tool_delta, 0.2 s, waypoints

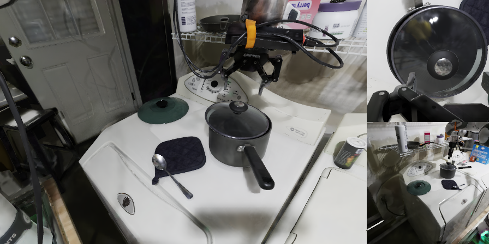R 145 234 468, -9 99 7, -95 -11 29, 88. Camera 449, -4 57 82, 100 8 0

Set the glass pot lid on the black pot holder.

R500499554501500500500
